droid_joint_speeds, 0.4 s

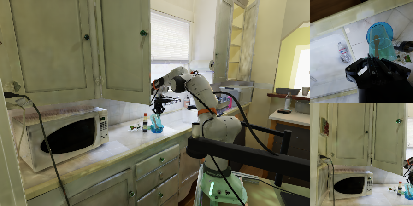R joints -42 37 -4 -75 4 110 -4, 507 -510 111, -3 4 -100, 68 73 1, 8. Camera 8 795 549, 37 -90 -21, -93 -38 0

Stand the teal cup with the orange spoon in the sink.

[0.01, -0.63, 0.01, -0.88, 0.01, 0.76, -0.05, 1.00]
